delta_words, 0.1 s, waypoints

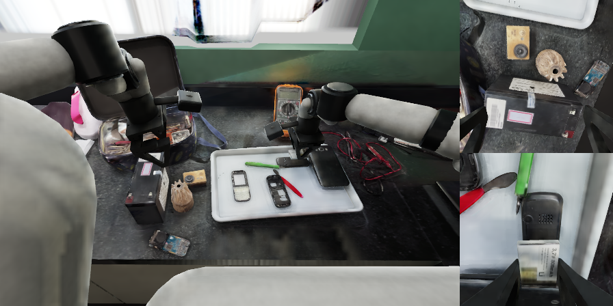R 203 472 459, 1 100 -1, -11 1 99, 33. L -143 345 347, 17 99 1, 25 -4 -97, 89. Base. Camera 523, 0 72 69, 100 -1 0

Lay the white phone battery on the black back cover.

R right 2 down 6 near 2 tipaway 0 close 3 L right 1 down 1 near 1 tipaway 0 B499501500
